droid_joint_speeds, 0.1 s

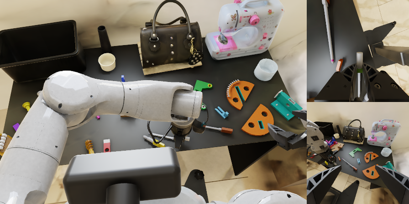R joints 11 57 -7 -130 56 32 48, 254 -409 276, 75 31 -59, 37 -93 -2, 89. L joints 6 -100 25 -72 -47 54 -39, 325 -152 28, -2 -6 -100, -96 29 0, 15. Camera 0 -27 856, 51 -4 -86, -7 -100 0

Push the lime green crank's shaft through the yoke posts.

[0.00, 0.00, 0.00, 0.00, 0.00, 0.00, 0.00, 0.00, -0.03, -0.02, 0.03, 0.01, -0.01, -0.04, -0.04, 1.00]
